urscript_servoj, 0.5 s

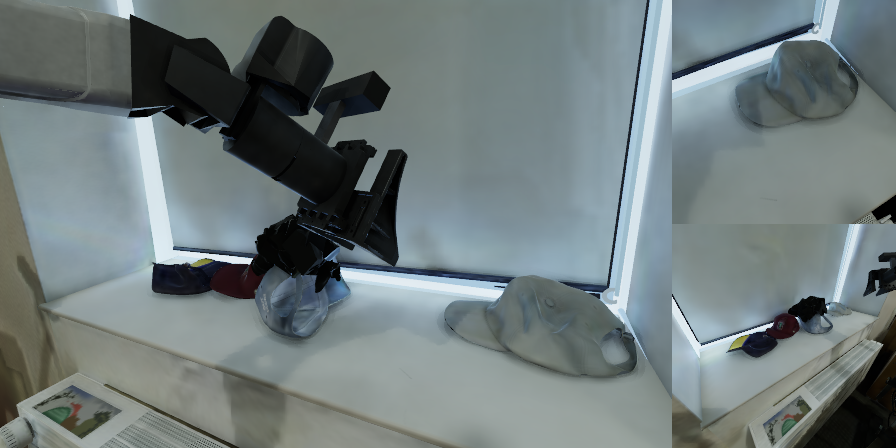R joints -40 112 104 -26 0 0, 420 -350 218, 64 -53 -56, -64 -77 -1, 74. Camera 52 -426 335, 93 28 -22, 28 -96 -6
servoj([-0.6938, 1.9571, 1.8112, -0.4536, -0.0002, 0.0029])
rq_move(0)

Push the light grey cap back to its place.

servoj([-0.6934, 1.9708, 1.8127, -0.4637, -0.0009, -0.0049])
rq_move(2)
